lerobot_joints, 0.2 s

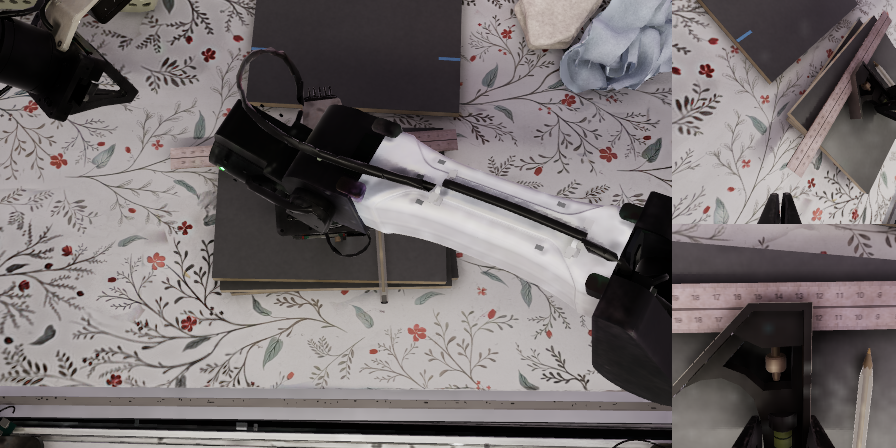R joints 62 136 118 -66 13 55, 268 17 58, 24 1 -97, 8 -100 1, 28. L joints -13 105 81 -50 35 24, 361 220 127, 8 -61 -79, -68 -61 40, 0. Camera -7 -1 875, 30 1 -95, 1 -100 -1
{"right_j1.pos": 62.3, "right_j2.pos": 135.6, "right_j3.pos": 118.3, "right_j4.pos": -65.8, "right_j5.pos": 13.3, "right_j6.pos": 55.5, "right_grip.pos": 29, "left_j1.pos": -12.9, "left_j2.pos": 105.4, "left_j3.pos": 80.6, "left_j4.pos": -50.2, "left_j5.pos": 34.8, "left_j6.pos": 24.4, "left_grip.pos": 0}

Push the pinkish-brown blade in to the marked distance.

{"right_j1.pos": 61.4, "right_j2.pos": 135.0, "right_j3.pos": 125.1, "right_j4.pos": -72.6, "right_j5.pos": 12.8, "right_j6.pos": 53.6, "right_grip.pos": 0, "left_j1.pos": -13.8, "left_j2.pos": 105.3, "left_j3.pos": 80.0, "left_j4.pos": -49.5, "left_j5.pos": 34.7, "left_j6.pos": 23.9, "left_grip.pos": 0}
